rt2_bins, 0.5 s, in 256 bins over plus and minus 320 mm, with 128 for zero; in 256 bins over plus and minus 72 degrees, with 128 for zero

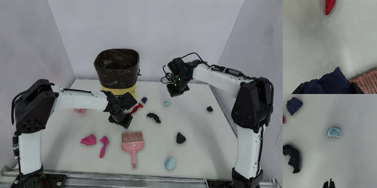R 422 -183 169, 38 6 -92, 37 -92 9, 0. L 296 93 62, 33 -6 -94, -33 -94 -5, 62. Camera -161 -12 682, 75 1 -66, 3 -100 2

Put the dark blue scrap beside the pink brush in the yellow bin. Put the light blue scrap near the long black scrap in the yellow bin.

0 149 131 109 140 125 97 37 131 125 166 113 117 122 198
